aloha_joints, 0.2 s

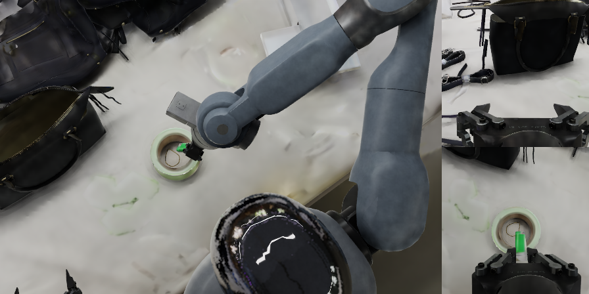R joints 53 50 -94 129 150 -22 54, 349 -76 130, 22 12 -97, 47 -88 0, 18. L joints 108 -81 -73 -135 -13 33 46, 301 331 112, 79 -22 -57, -26 -96 1, 103. Camera 5 94 1455, 22 -16 -96, -58 -81 0
[1.890, -1.417, -1.281, -2.349, -0.233, 0.577, 0.795, 1.00, 0.918, 0.872, -1.641, 2.255, 2.621, -0.384, 0.945, 0.17]

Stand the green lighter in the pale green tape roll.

[1.890, -1.417, -1.281, -2.349, -0.233, 0.577, 0.795, 1.00, 0.916, 0.907, -1.627, 2.224, 2.664, -0.385, 0.954, 0.00]
